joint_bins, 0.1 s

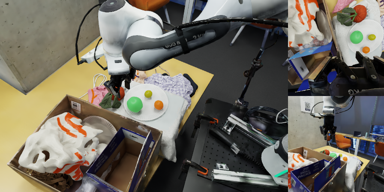R joints -23 27 37 -93 -17 114 -147, 661 89 390, 0 0 -100, -26 -97 0, 51. Camera 371 536 1010, 26 -57 -78, -91 -41 0

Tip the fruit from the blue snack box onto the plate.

done
